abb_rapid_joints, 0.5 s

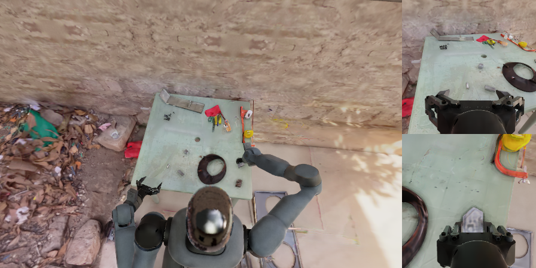R joints 26 48 -93 84 123 -31 28, 543 -221 14, 25 6 -97, 24 -97 0, 46. L joints 108 -81 -73 -136 -15 34 45, 303 321 182, 79 -24 -56, -27 -96 3, 103. Camera -87 25 1430, 51 4 -86, 10 -99 2
T_ROB_R: MoveAbsJ [26.1,48.5,-92.6,84.3,123.3,-31.3,28.0], vmax, fine, tool0;
T_ROB_R: g_MoveTo 46.3;
T_ROB_L: MoveAbsJ [108.3,-80.9,-73.3,-135.6,-14.9,34.2,45.5], vmax, fine, tool0;
T_ROB_L: g_MoveTo 103.2;

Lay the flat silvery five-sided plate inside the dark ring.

T_ROB_R: MoveAbsJ [34.9,49.5,-96.2,90.4,120.9,-35.9,24.1], vmax, fine, tool0;
T_ROB_R: g_MoveTo 0.6;
